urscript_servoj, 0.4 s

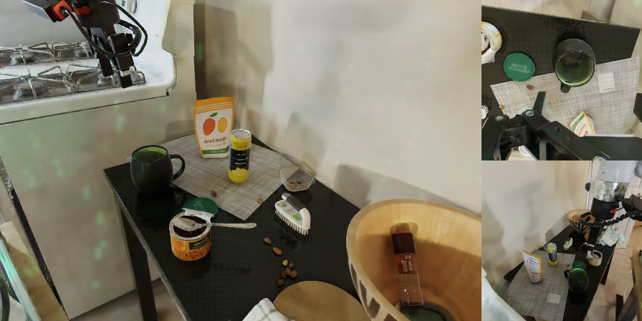R joints 9 -29 22 -148 8 127 26, 362 204 303, 12 -2 -99, 3 100 -1, 88. Camera 99 -434 524, 60 60 -53, 73 -69 4
servoj([0.1535, -0.5101, 0.3805, -2.5902, 0.1334, 2.2253, 0.4498])
rq_move(1)

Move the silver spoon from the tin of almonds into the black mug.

servoj([0.1109, -0.4884, 0.3087, -2.5973, 0.1369, 2.2113, 0.4253])
